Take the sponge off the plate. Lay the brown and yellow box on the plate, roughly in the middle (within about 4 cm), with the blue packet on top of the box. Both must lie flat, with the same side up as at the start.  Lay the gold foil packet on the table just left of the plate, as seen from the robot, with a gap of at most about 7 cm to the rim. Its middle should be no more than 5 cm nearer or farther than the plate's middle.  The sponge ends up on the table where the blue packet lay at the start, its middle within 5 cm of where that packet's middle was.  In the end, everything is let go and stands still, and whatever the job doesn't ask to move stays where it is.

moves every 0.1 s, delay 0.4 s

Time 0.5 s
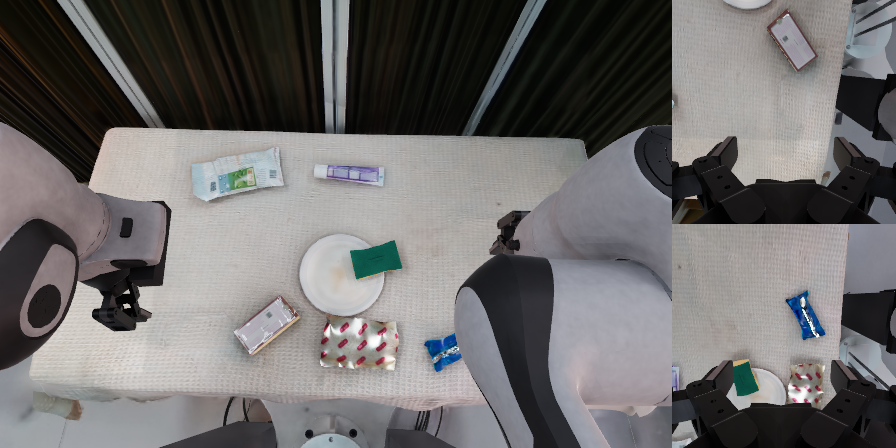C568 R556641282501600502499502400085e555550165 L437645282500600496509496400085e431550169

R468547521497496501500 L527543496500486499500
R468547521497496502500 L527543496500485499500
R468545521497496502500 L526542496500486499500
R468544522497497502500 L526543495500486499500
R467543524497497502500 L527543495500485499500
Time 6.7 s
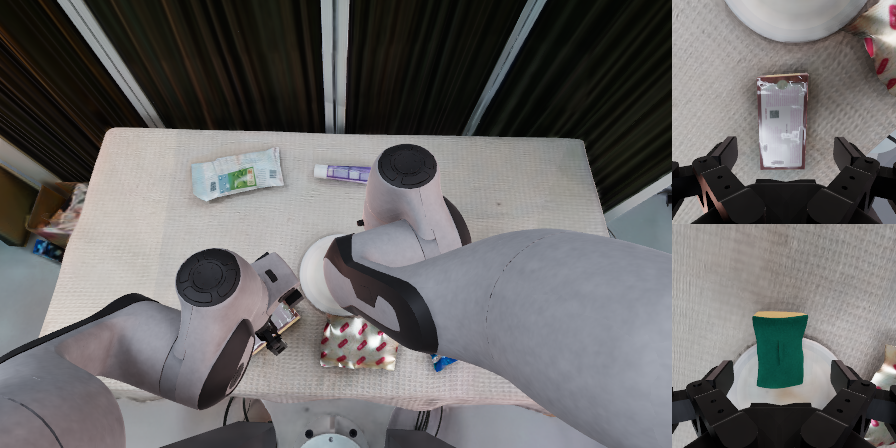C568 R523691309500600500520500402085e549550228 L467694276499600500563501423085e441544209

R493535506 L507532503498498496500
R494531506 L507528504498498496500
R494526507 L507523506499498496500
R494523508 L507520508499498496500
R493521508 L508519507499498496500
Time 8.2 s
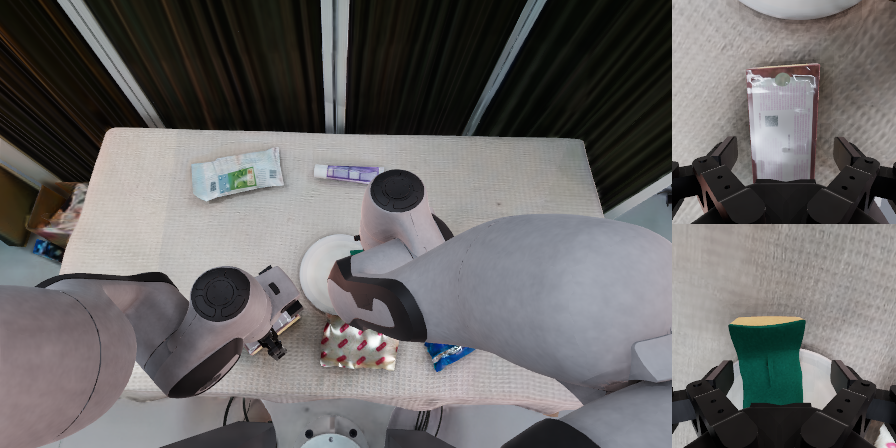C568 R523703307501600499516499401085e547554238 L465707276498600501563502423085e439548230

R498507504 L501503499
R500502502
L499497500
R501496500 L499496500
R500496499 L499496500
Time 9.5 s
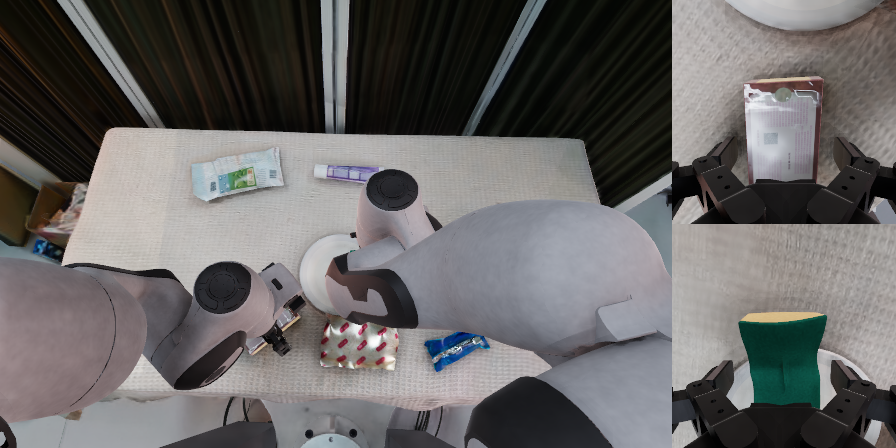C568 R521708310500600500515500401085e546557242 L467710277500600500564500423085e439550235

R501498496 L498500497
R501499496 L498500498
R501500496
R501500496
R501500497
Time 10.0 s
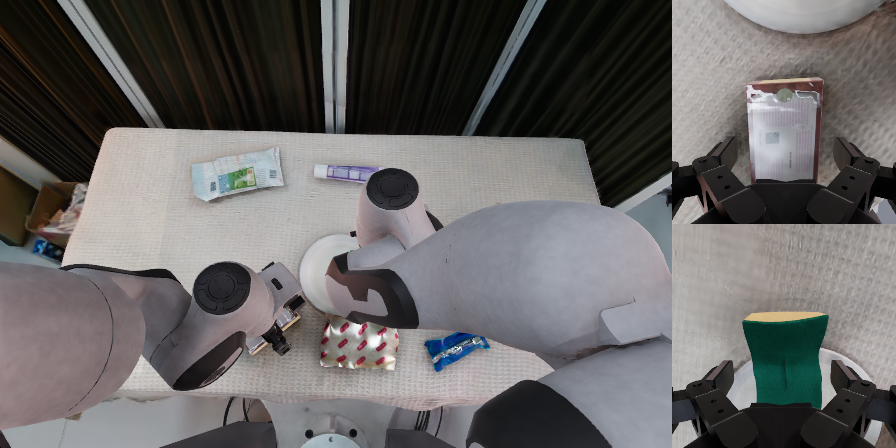C568 R521707310500600501515501401085e546557241 L467710277500600500564500423085e439550234

hold
hold
hold
hold
R499499501499501500460 L500498500500500500460
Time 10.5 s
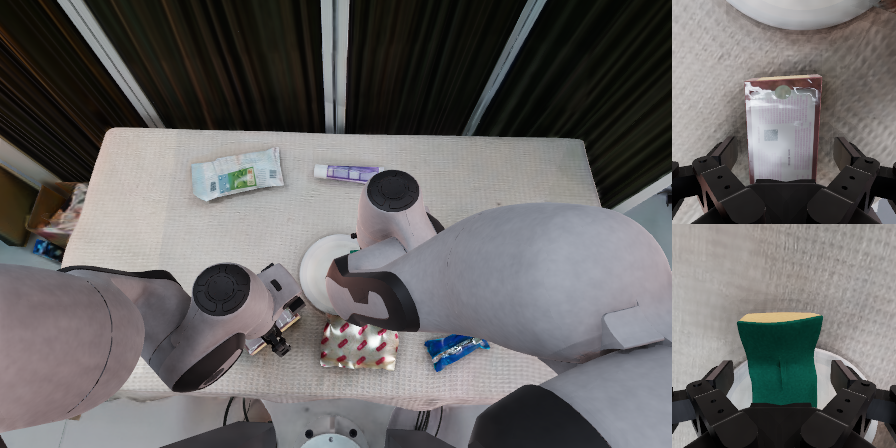C568 R521707309501600500516500401085e546556241 L467710277500600500564500423085e439550234

R499498502499501500460 L500496500500500500460
R499496502500501500460 L500494500500500500460
R498494503500501501460 L498492501500499500460
R498493503500501501460 L498491500500499499460
R498492502500500501460 L498491499500499499460
R500476501500500501460 L498483499500499499460
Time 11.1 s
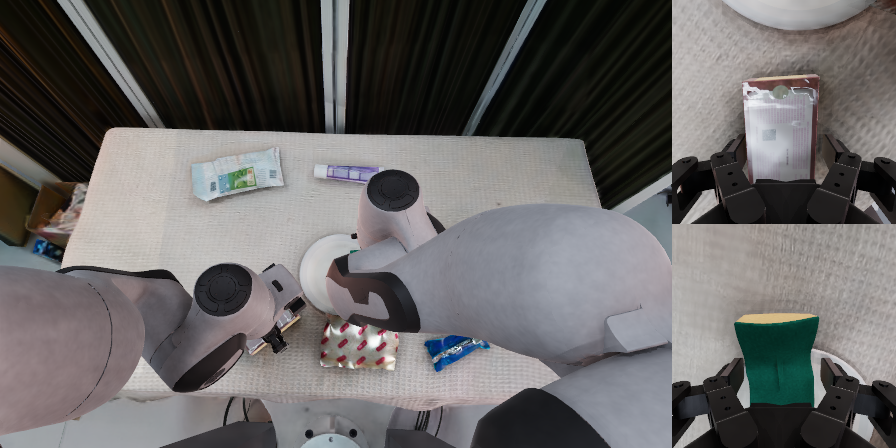C568 R522706309501600500515500401053e547556240 L467709277500600500563501423051e439549232

R502460500500500501460 L498475500500498500460
R520452497 L500463502501500500490
R537448493499499503490 L501453505502502501490
R549463489499498504490 L506456509503503501490
R553479487499498504490 L512461512503503501490
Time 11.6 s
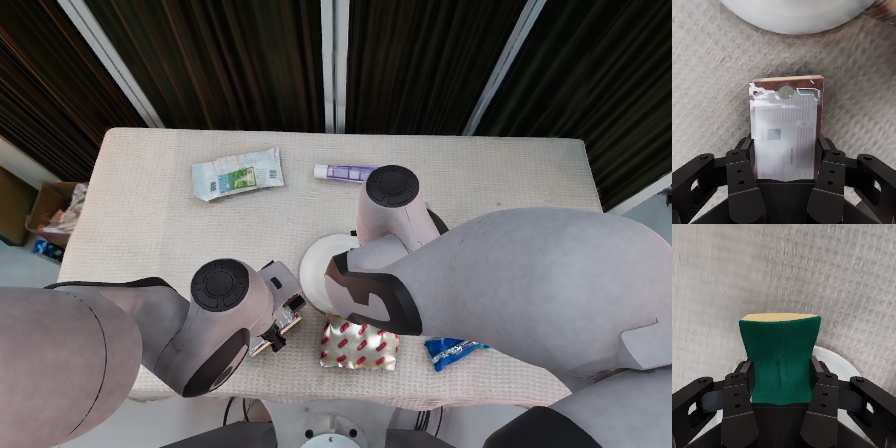C568 R522701309502600500516500401044e548553236 L467705276501600498564498423048e439547225

R551493486500498504490 L520468513502503499490
R534501489499499504490 L520480510
R531503491500499504490 L525488513500502497490
R532502494500498504490 L529493516499502497490
R539501494501498504490 L533495518499503497490
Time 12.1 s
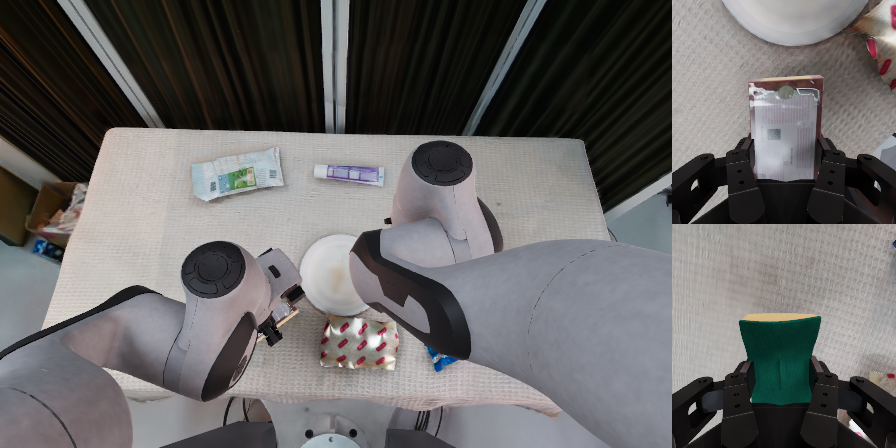C568 R538687307501600499517499402044e552547223 L468691279497600500560502420048e442544207

R532500496501499504490 L529498516499502498490
R535499496502499504490 L530502518498502498490
R536499495502498504490 L530505520498501498490
R540499494502498504490 L533506523497501498490
R532499496502499504490 L528507520497500498490
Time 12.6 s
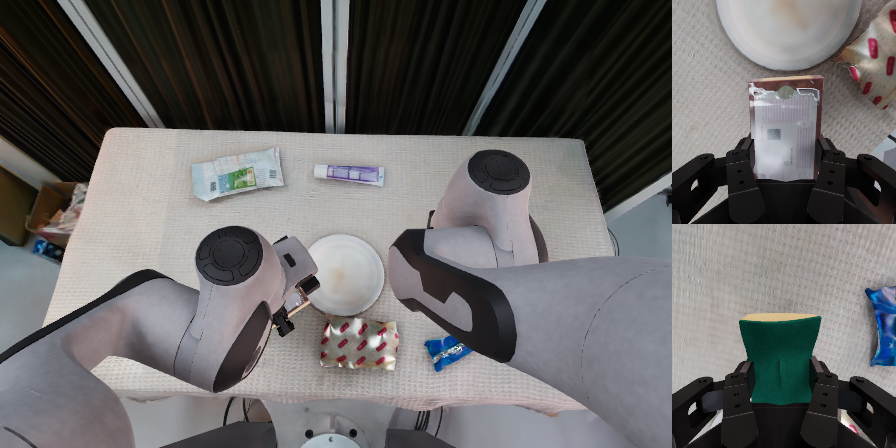C568 R552688303500600497519497402044e555546220 L475686283498600502557503418048e443544204

R534499496502499504490 L529508521497500497490
R536499496502498504490 L530508522497501497490
R541499495502498503490 L533508524497501498490
R533499496501499503490 L528507520497501498490
R534499495501499503490 L530508521497501498490
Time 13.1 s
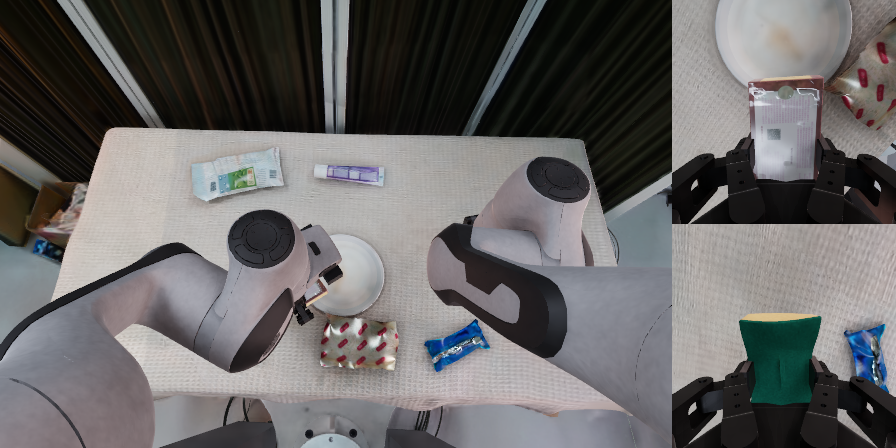C568 R566688300498600497521497402044e558546218 L482685288498600503553503416048e443544211

R536499495501498503490 L530510522498501498490
R541499494501498504490 L533510524498501498490
R533499496501499504490 L529510519497500497490
R535498497501499504490 L530515518497500497490
R537498499501498504490 L530520518497501498490
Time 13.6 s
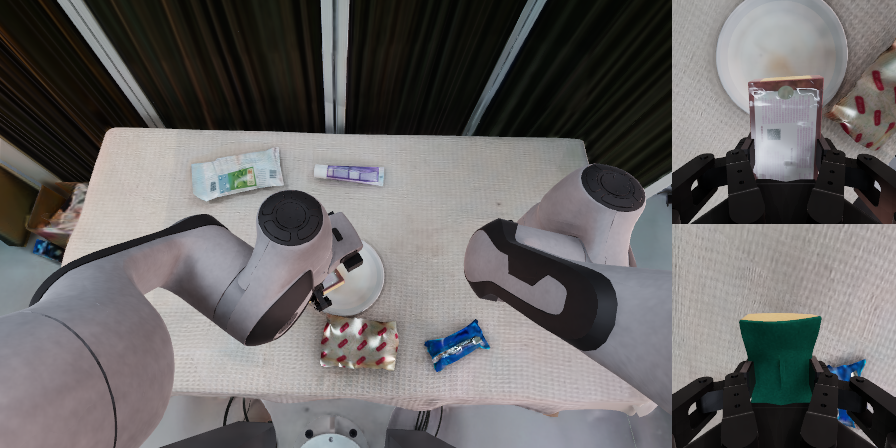C568 R580688297498600497523497403044e561546217 L490685293498600502550503413048e443546219

R543498500501498504490 L531524519498501498490
R535498502501499503490 L527522516497501498490
R538500503501499503490 L523528514497501498490
R540502503501498503490 L519533513
R543503502500498503490 L517536512498501499490
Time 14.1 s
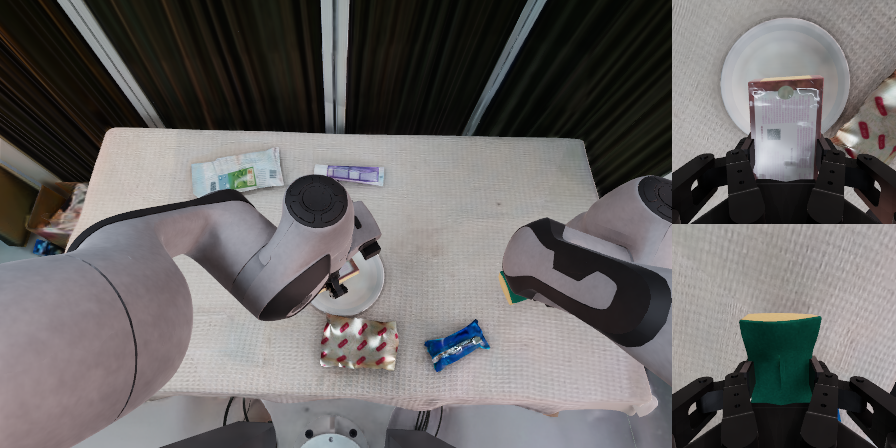C568 R594688293496600496525498403044e564546216 L497687299498600502546503411048e442548229

R538505504500499503490 L517532511
R535507505500499503490 L516531509499500497490
R531509507500499503490 L514529508500499497490
R529511507500498503490 L512526508500498497490
R527511508500499503490 L511524507500498497490
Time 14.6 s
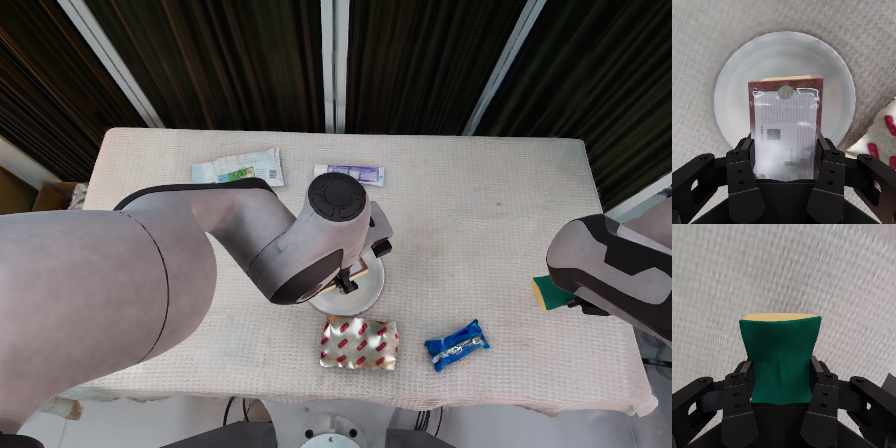C568 R608685290495600497526498403044e566546216 L501695301497600500543502410048e443553239

R524511508500499503490 L510522507500498498490
R521511509 L510520507501498498490
R519511509 L510519506501498498490
R518510509 L511518506500498497490
R518510508 L510518506500498497490
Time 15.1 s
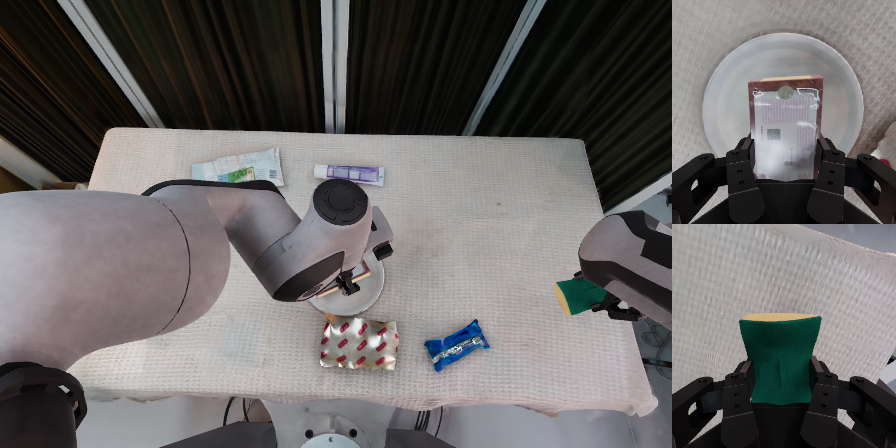C568 R616685288494600497527499404044e568546216 L502701302498600500542501409048e444556244

R519510508 L510518506500498498490
R516510508 L510517506
R513510509 L510515506
R511510510 L510513506500498498490
R509510510 L510512506501498498490
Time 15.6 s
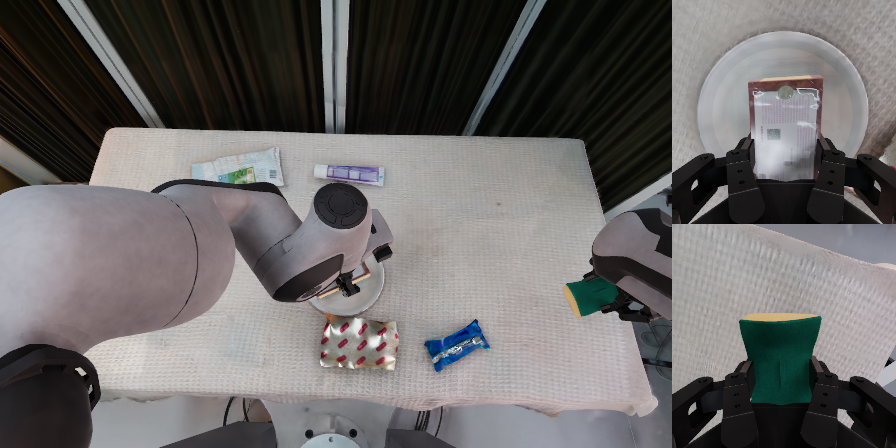C568 R619685288494600497527498404044e570547218 L502703302498600500542501409048e445557246

R509510510 L509512506501498498490
R508510508 L509512506501498498490
R506509504 L508511504
R503507502 L506509503
R501503500 L504505502
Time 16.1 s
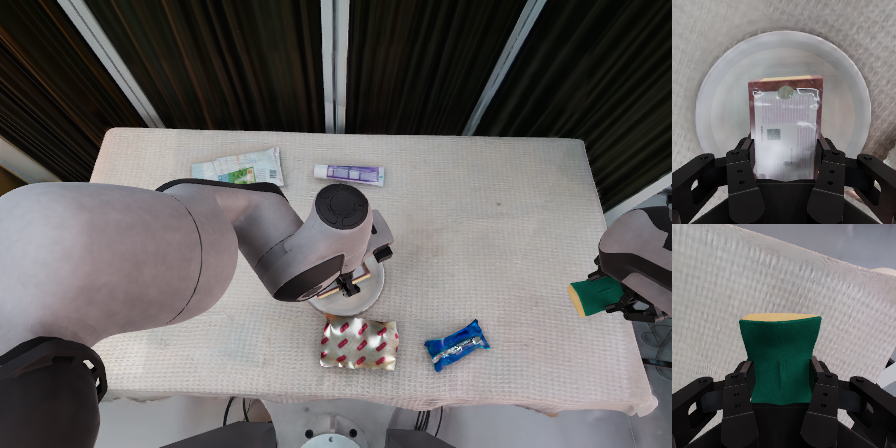C568 R621685289493600498527500404044e570547219 L502704302498600500543501410048e445558248

L501501502
R498497499 L500498501
R498496499 L499498500
R498496499 L499498499
R498496499 L499498499
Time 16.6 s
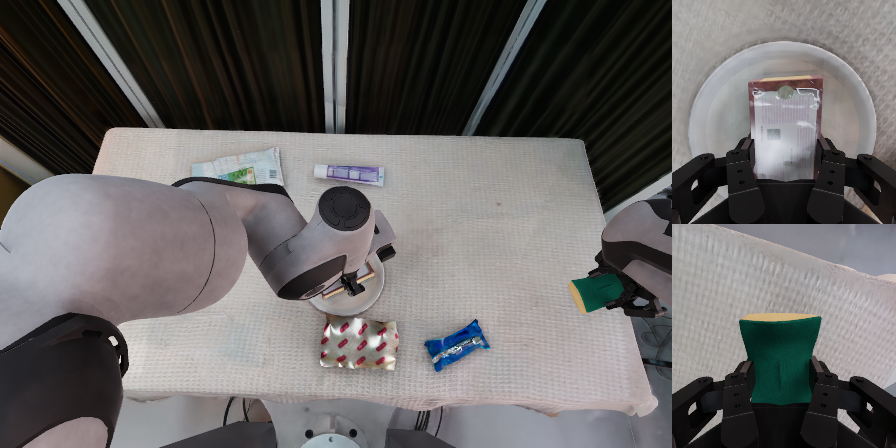C568 R623689290492600496527499404044e572549223 L504707303500600500544500410048e446560250

R498496499 L499498499
R498496499 L499498499
R498496499 L499498499
R498496499 L498498499
R498497498 L498498499
R498499498 L498498499
R498500497 L498498499
R498501497 L498498499
R498502497 L498498499
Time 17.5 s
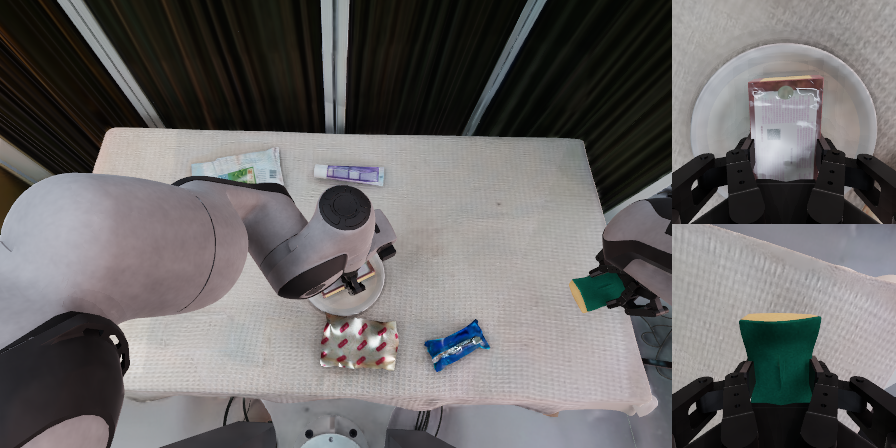C568 R623688290492600497527499404044e572549223 L505707303500600500544500410048e447561251

R498501498 L498498499
L498498499
L498499499
L499499498
hold
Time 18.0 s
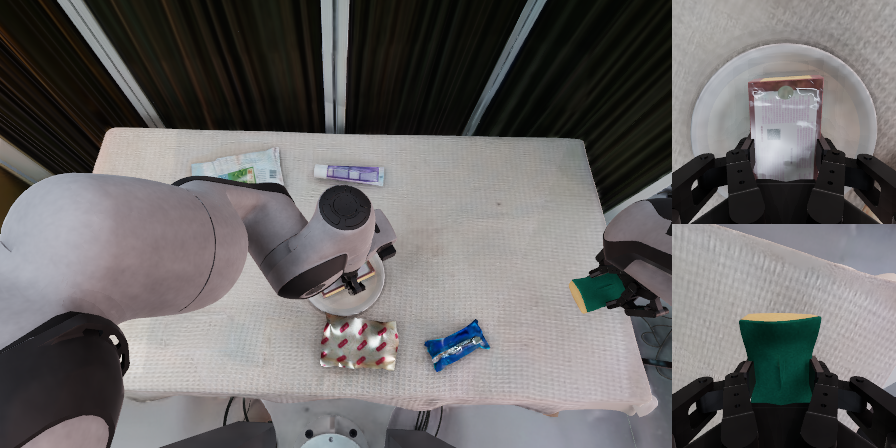C568 R623688290491600497527499404044e572549222 L505707303500600500544501410048e446560250

hold
hold
hold
hold
L501500501499500499537
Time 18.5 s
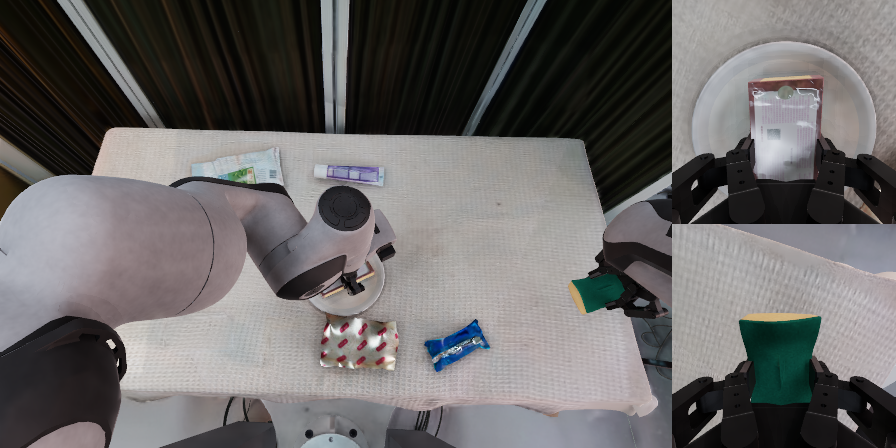C568 R623687290491600497527499404044e572549222 L504707303499600501544501410048e446560250

L501500501499500499537
L501498501499500499537
L501497501499500499528
L502479501499500499515
L502462500
L513449490
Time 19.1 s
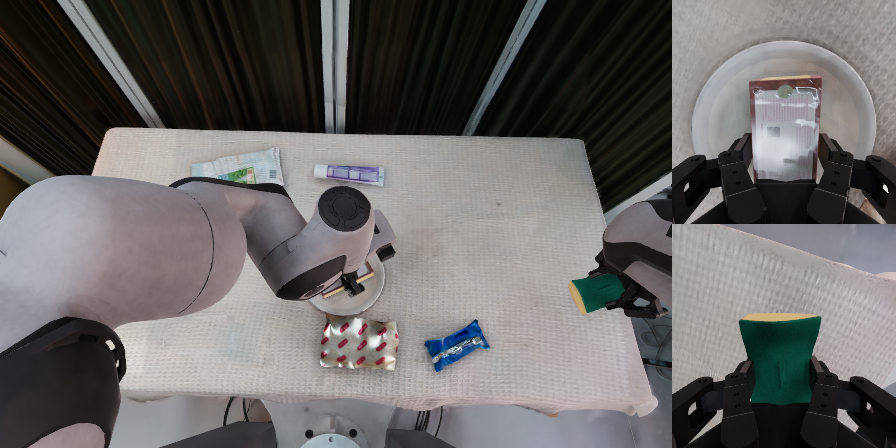C568 R623687290492600497527499404044e572549222 L504707303499600501544501410070e446559249

L523442481
L531457473499502501500
L536476468499503501500
L537493467498502501500
L528504473496500500500
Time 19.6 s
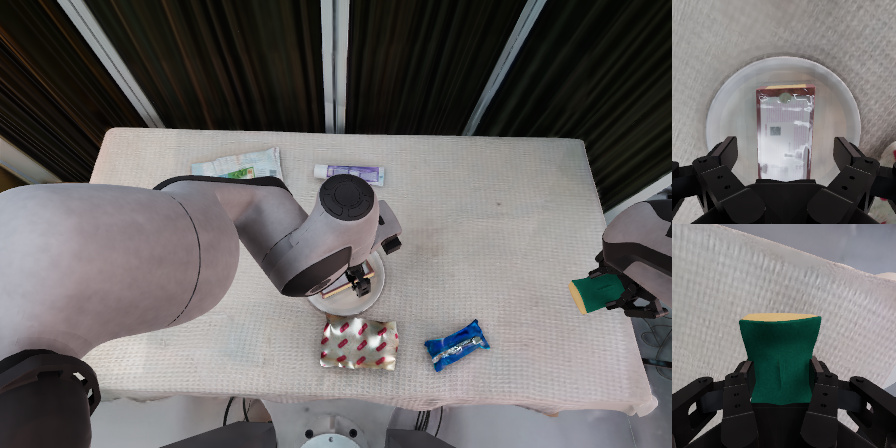C568 R623687290492600497527499404044e572549222 L508695303501600501545501411085e446556244

L529508475496500500500
L533509477496499500500
L539511475496499500500
L535511480496500500500
L538511481496500500500
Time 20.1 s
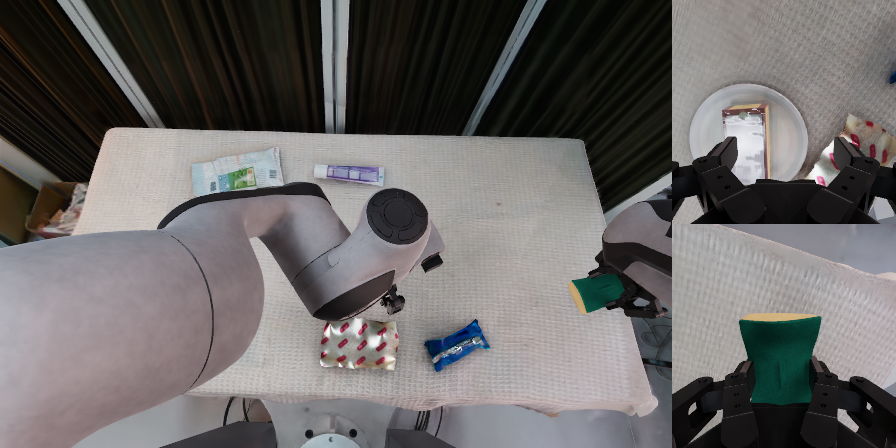C568 R623687290492600497527499404044e572549222 L521688293500600503541503409085e449552235

L539512482497501501500
L543513481497501501500
L536512485497501501500
L538513485497501501500
L539513485497500502500
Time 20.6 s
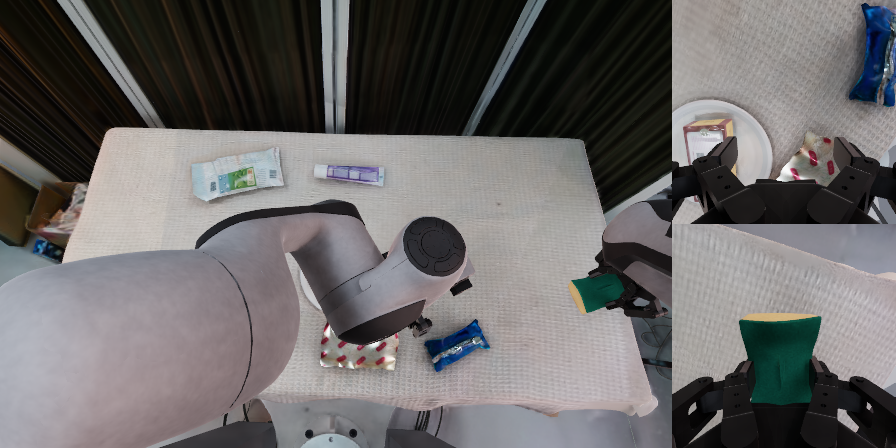C568 R623687290492600497528499404044e572549222 L532689284501600502542502409085e453553235

L541514484
L536513487
L533513488498501501500
L528513491
L525513493
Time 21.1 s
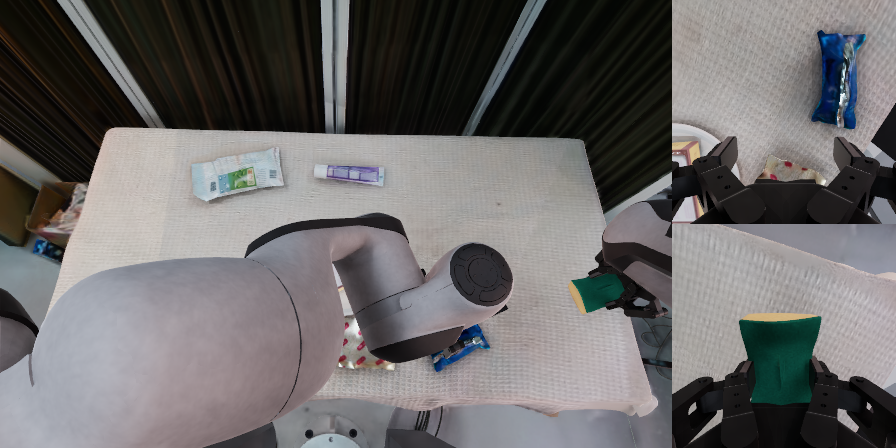C568 R623687290492600497528499404044e572549222 L544690276501600501541501409085e458556238

L522512494
L520511495
L517511497
L515510498
L514510499
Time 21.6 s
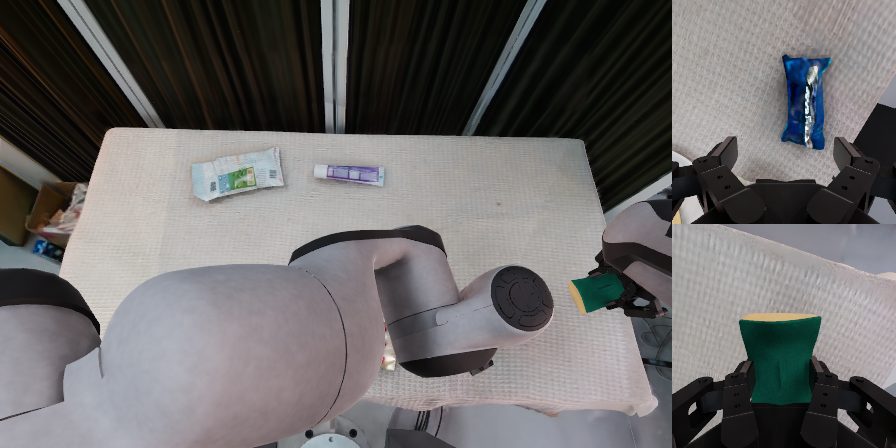C568 R623687290492600497528499404044e572549222 L554691270502600501540500408085e463559239

L514510498
L514511498
L512510499
L509510500
L507510502
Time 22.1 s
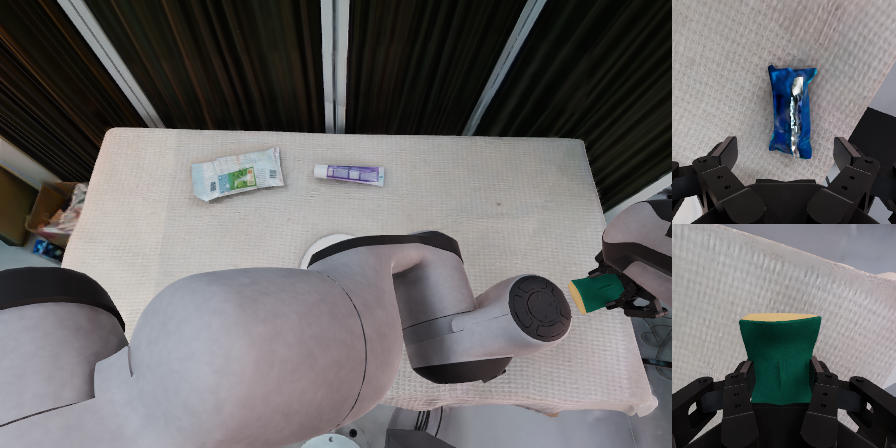C568 R623687290492600497527499404044e572549222 L558692268502600501540500408085e465560240

L506510503
L505509503
L506509503
L506508502
L505506501
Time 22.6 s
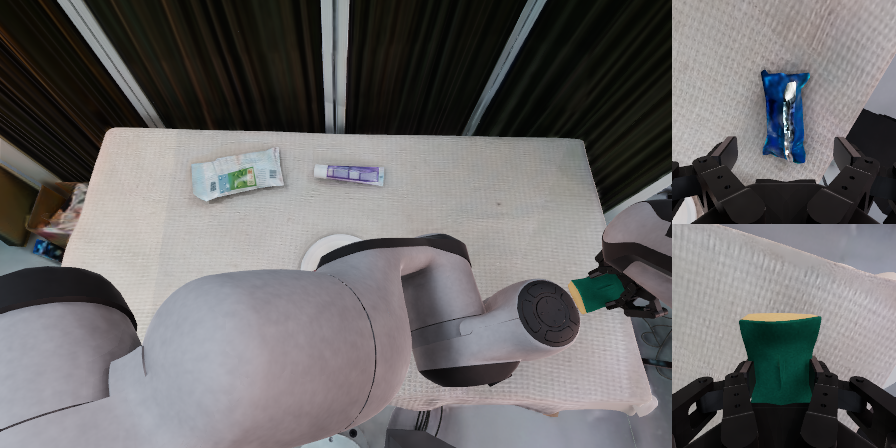C568 R623687290492600497527499404044e572549222 L559692267502600501540500408085e466561240

L503504500
hold
hold
L498497500
L498497500
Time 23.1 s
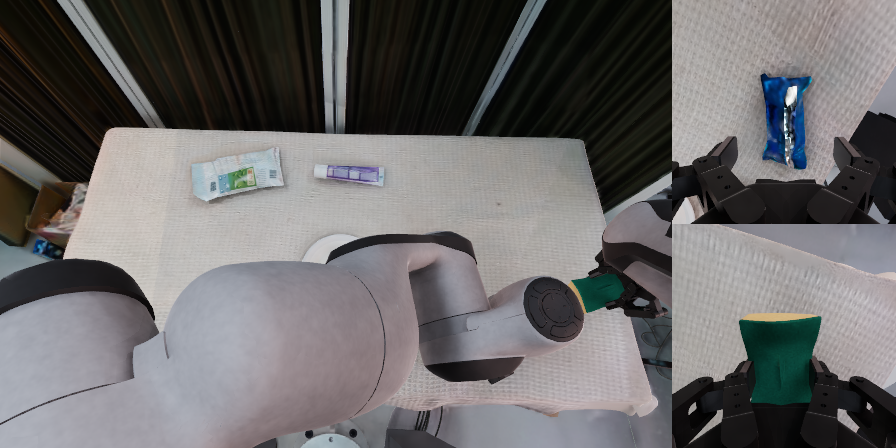C568 R623687290492600497527499404044e572549222 L561695268500600499540499409085e468563242

L498497500
L498497500
L498497500
L498497500
L498497500
L498497500
L498498499
L498499499
L498500498
L498501498
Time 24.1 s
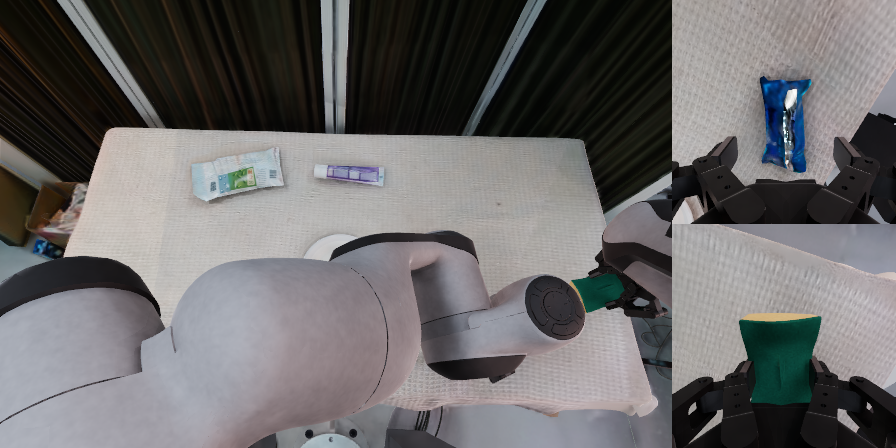C568 R623687290492600497527499404044e572549222 L561694268501600500540499409085e468564242

L498501498
L498501499
hold
hold
hold
hold
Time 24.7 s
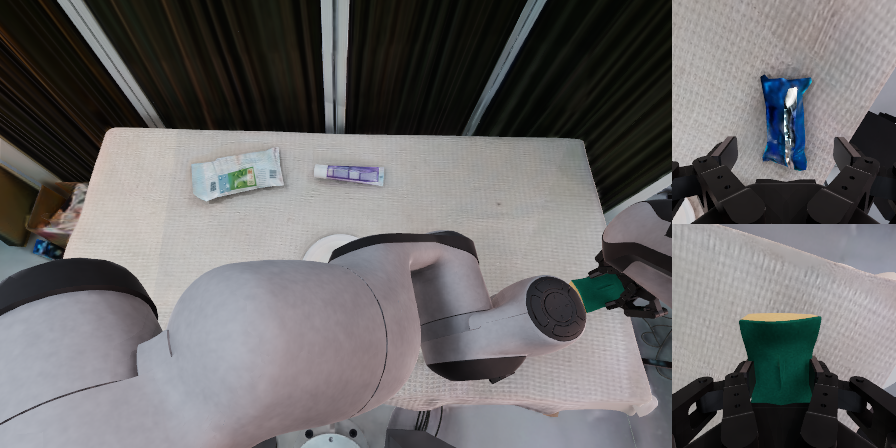C568 R623687290492600497527499404044e572549222 L560694268500600500540500408085e468563242

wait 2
L500514499
L500524498
L500531498
L503534497
L506533497
L508529498
L508525500
L509521501
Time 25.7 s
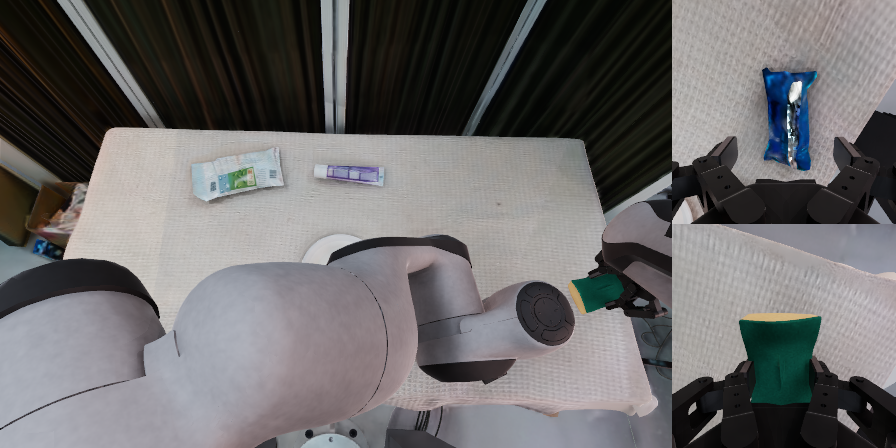C568 R623688290492600497527499404044e572549222 L558699267500600501541501409085e469564242

L509519502
L510518502
L510518502
L511517502
L511515502
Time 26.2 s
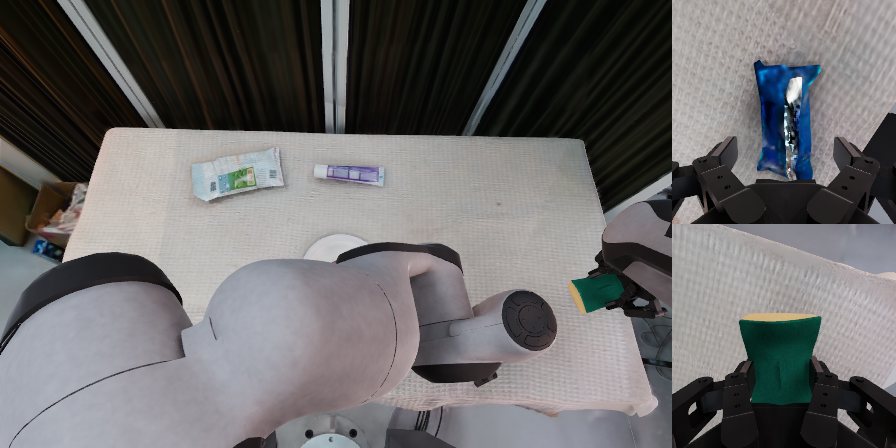C568 R623688290492600497527499404044e572549222 L557706266500600500541500409085e471567244

L511512503
L511510503
L511509503
L511509503
L510509502
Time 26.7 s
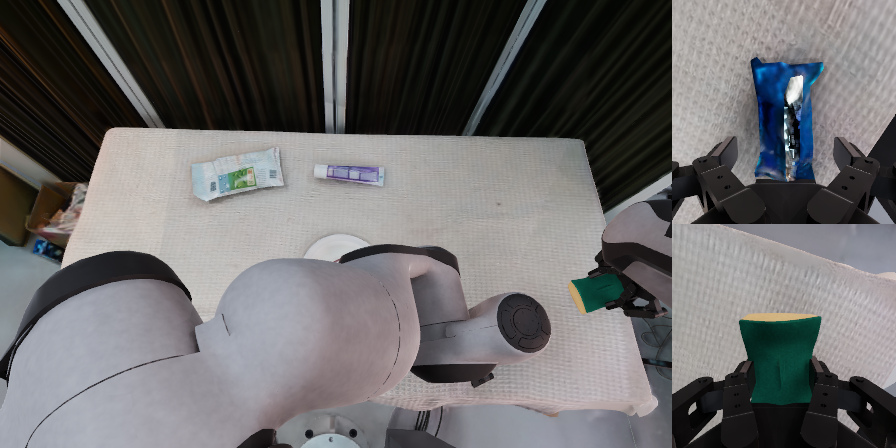C568 R623688290492600497527499404044e572549222 L557708266500600500541500409085e473569245

L507508501
L504505501
L502501501
L500498501
L499496500
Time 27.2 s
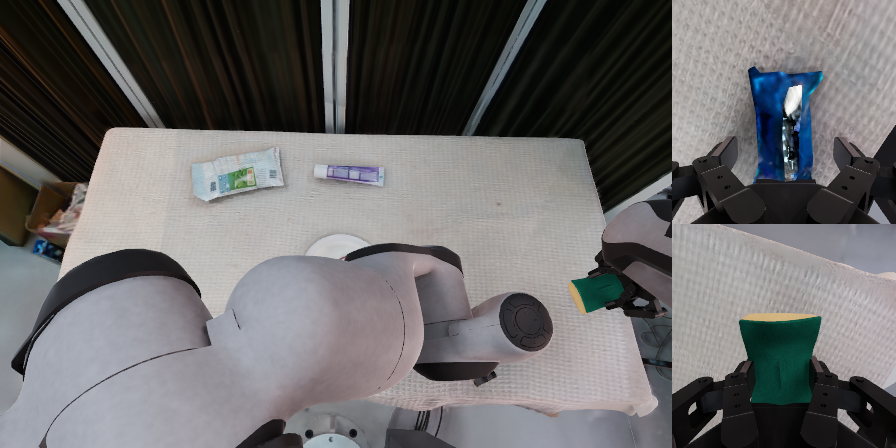C568 R623688290492600497527499404044e572549222 L560711267500600500540500408085e474571246

L498496500
L497497499
L497497499
L497497499
L497497499
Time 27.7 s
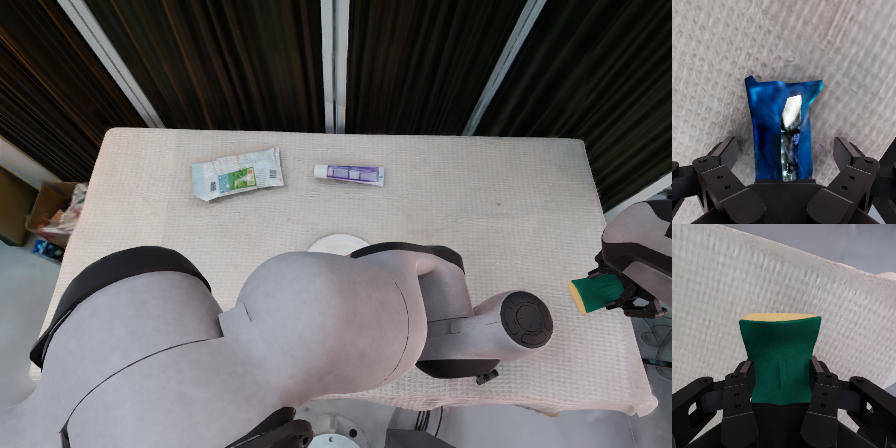C568 R623688290492600497527499404044e572549222 L561711267501600499540499409085e475572247

L497497499
L497497499
L497498499
L497499499
L497500499
L498500499
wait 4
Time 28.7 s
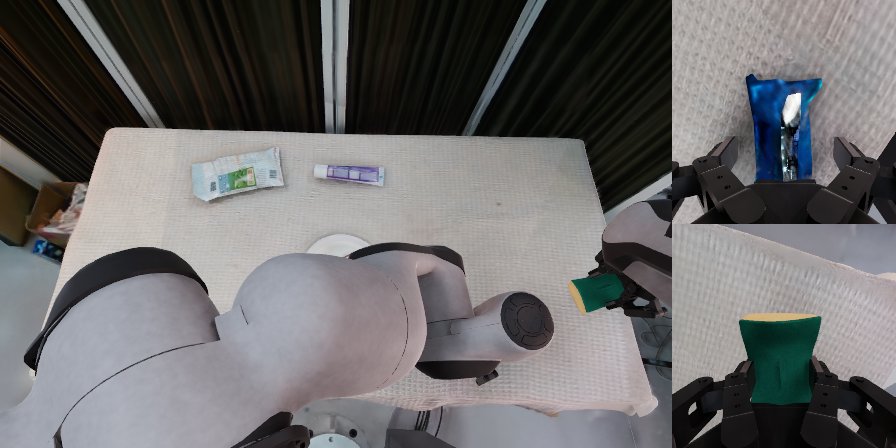C568 R623688290492600497527499404044e572549222 L560711267501600500540500408085e474571247

R500500499 L500499500501500501460
L500498500501500501460
L500496500501500501460
L499495500500500501460
L499495500500500501460
L498495499500500501460
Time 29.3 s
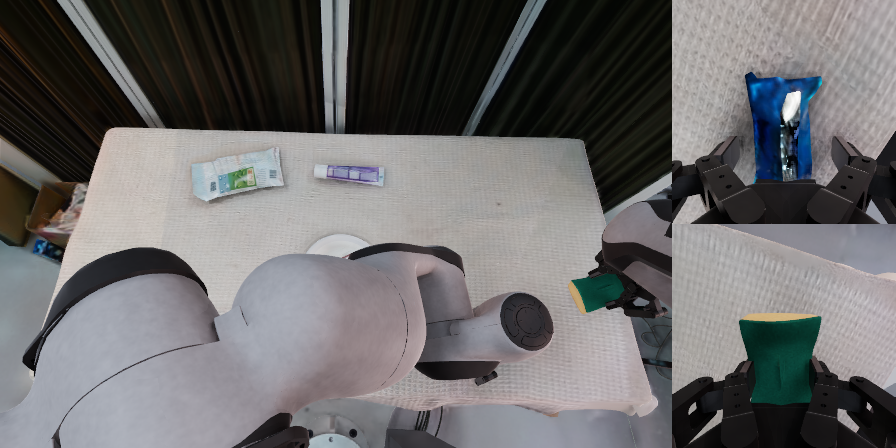C568 R623688290492600497527499404044e572549222 L560711267500600500540500408066e474571247

L498481499500500500460
L498467499
L498464498
R490501495499499501490 L490459502
R479502491 L482458505
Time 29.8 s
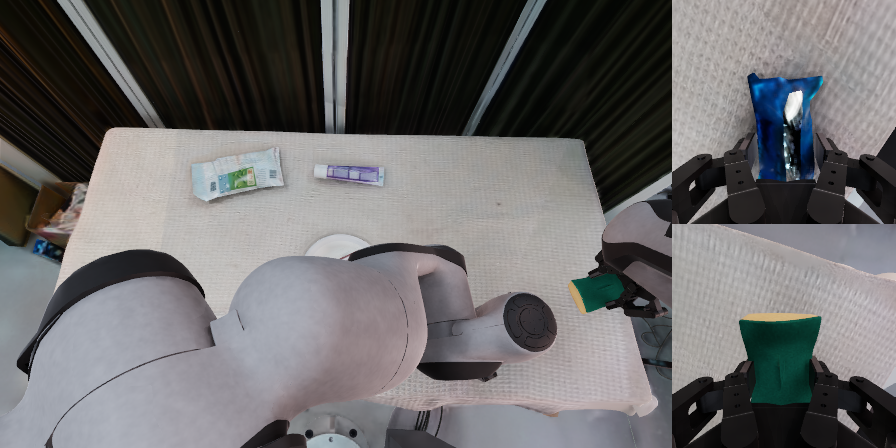C568 R623688290492600497527499404044e572549222 L560709267500600501540501408051e473569245

R470503487499498502490 L475459509497500501490
R459503483500498502490 L466469514496500500490
R453501481501498502490 L461479517496500500490
R449498479502498502490 L457488519497500500490
R460493483502498501490 L469494512497500500490
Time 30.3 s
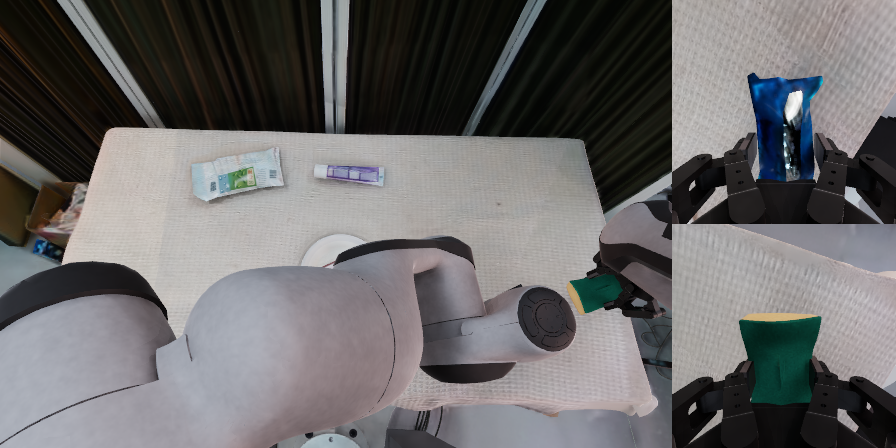C568 R620689289491600495528498404044e571548222 L558695270500600503541503409051e468563241

R460491482503498501490 L471497511497500499490
R459491482503499501490 L472498512497500498490
R454493479503499502490 L468498516497500497490
R463494482503499501490 L475498513497500497490
R461494482503499502490 L473497516498500497490
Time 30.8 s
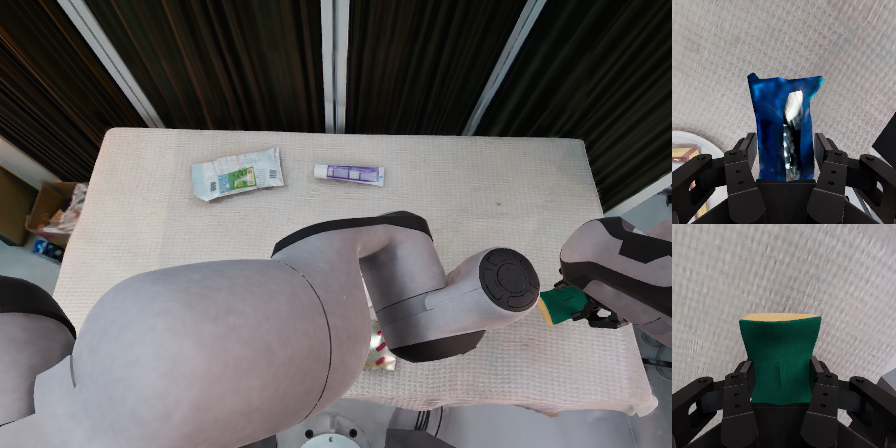C568 R606692285489599493531496405044e568547220 L544690279498600503542504409051e459557237

R459495482503499502490 L471497517498501497490
R453495480503499502490 L467497520498501497490
R461495484503500502490 L475497516498500497490
R459495483504500503490 L474498517499500497490
R457495483504500503490 L473498518499500497490
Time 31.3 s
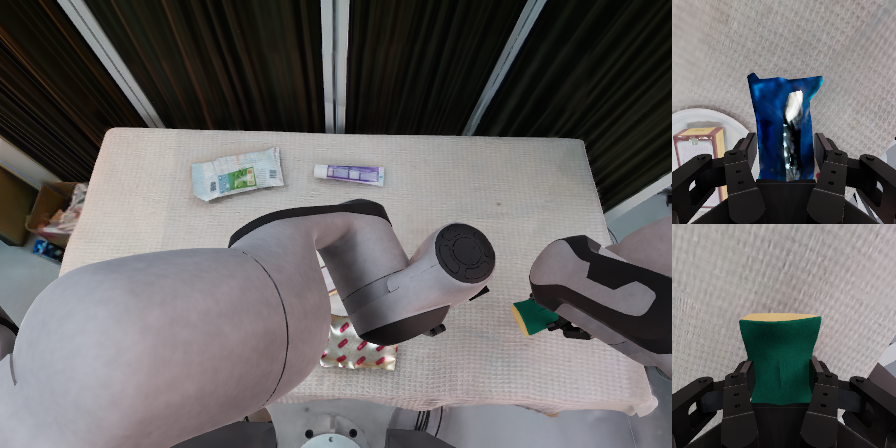C568 R595693280488599492534496406044e565545214 L532690285497600502543503410051e455554237

R453496481504500504490 L468498520498500497490
R461495484503501503490 L476498516498500497490
R461500483503501503490 L474500517499500496490
R461505483504501503490 L474503518499500496490
R460509482503500503490 L472506519499501496490
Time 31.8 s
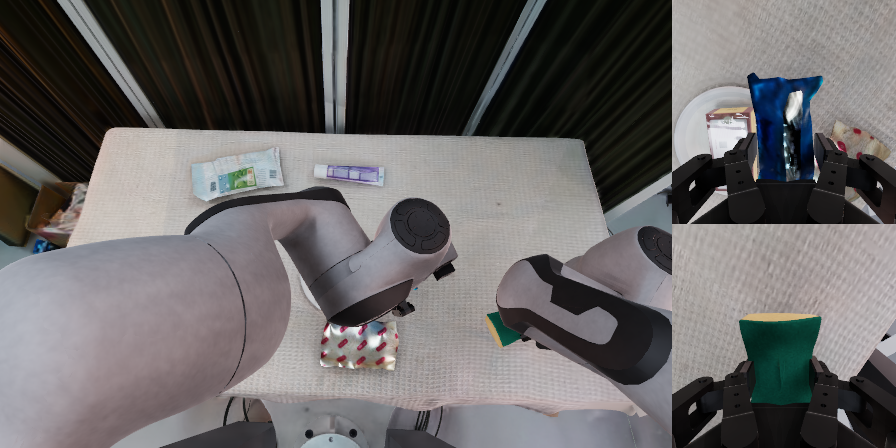C568 R581694275487599491536496407044e562544211 L520690293497600502543503410051e451553236

R467507484503500502490 L477505516499501497490
R475511487503500502490 L485511511499501497490
R483514490503501502490 L494516506499501497490
R488517491 L499519504499501497490
R491519492 L502521504499501497490
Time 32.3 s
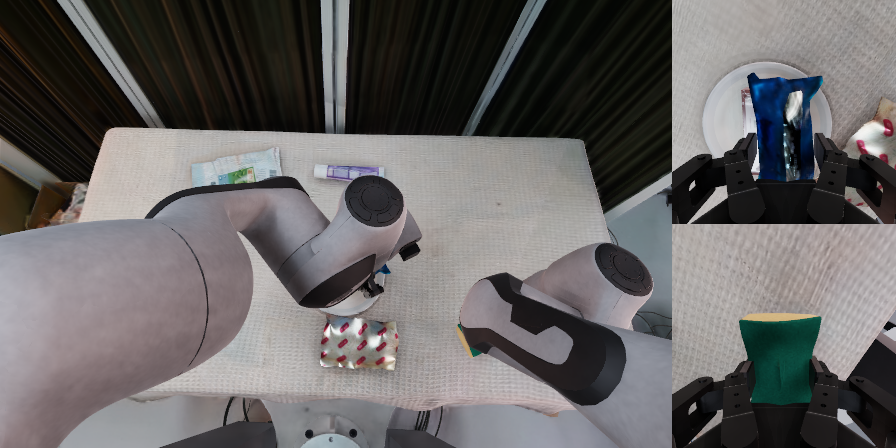C568 R568697271485598491538497407044e559544209 L508691301497600501544503410051e448552237

R494519492 L503521505499502497490
R495518493 L504520506499502497490
R495516494 L504519506499502498490
R495514495 L504518506500502498490
R495513496 L505517507
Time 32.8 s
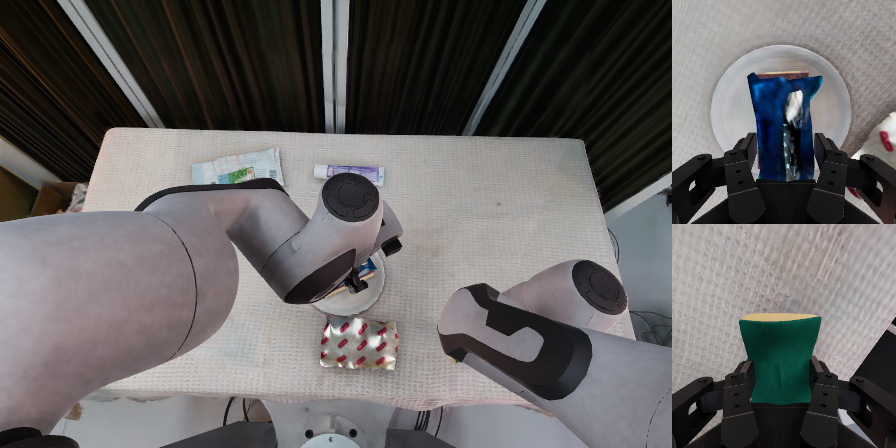C568 R564701269484598493536499407044e558545212 L504695302497600501545502411051e447553239

R495512497 L506516507
R496509498 L507513505
R497507499 L507510505
R498505500 L508508505
R499504501 L508507505
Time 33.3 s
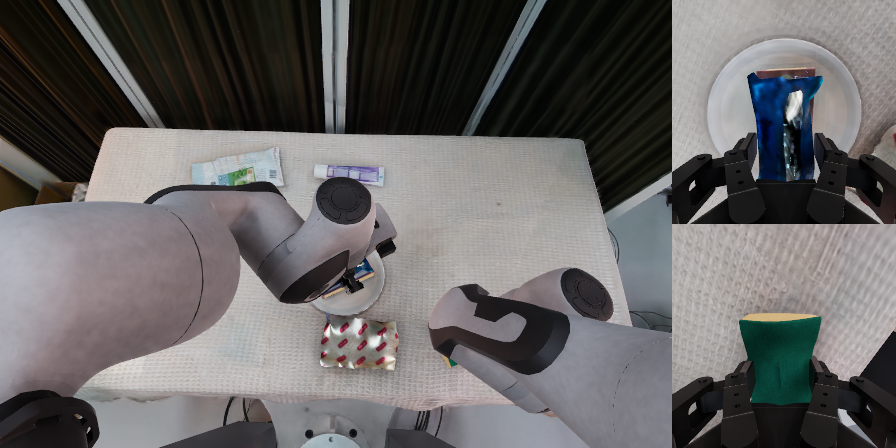C568 R563705268484598493536499407044e558546218 L502699302498600501545502411051e447555242

R499503501 L508507505
R499503501 L508507505
R499503501 L507507505
R499503500 L506506505
R499502500 L504504504
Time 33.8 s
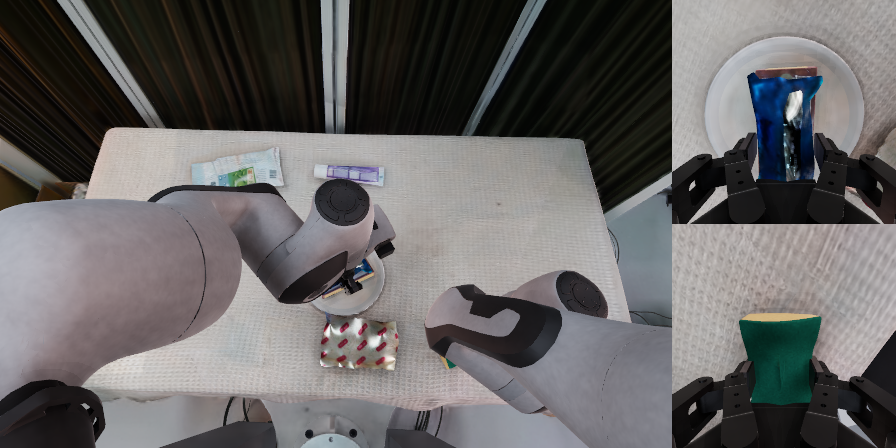C568 R562706267484598493537499407044e558546220 L503700302498600501544502410051e447556243

L502501503
hold
L500498500
L499498499
L499498499
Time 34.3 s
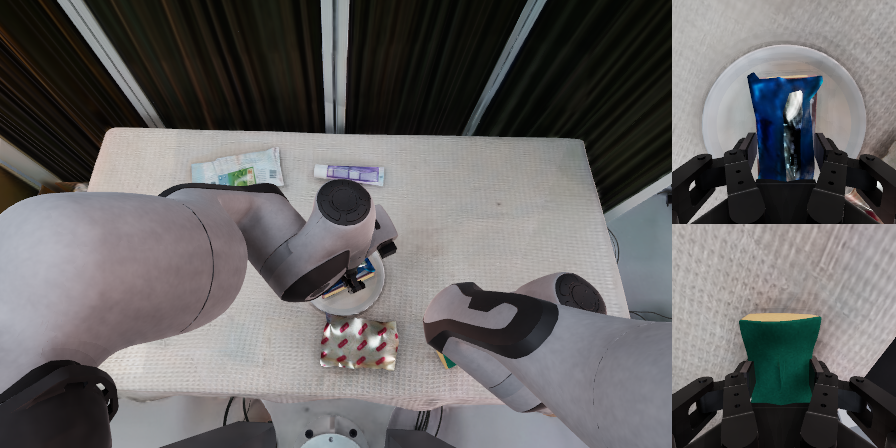C568 R562707268484598493537500407044e557547221 L504702303500600501544501410051e448557245

L499498499
L498498499
L498498499
L498498499
L498498499
L498498499
L498498499
L498498499
L498498499
L498498499
L498499498
L498499498
L498500498
L499500498
hold
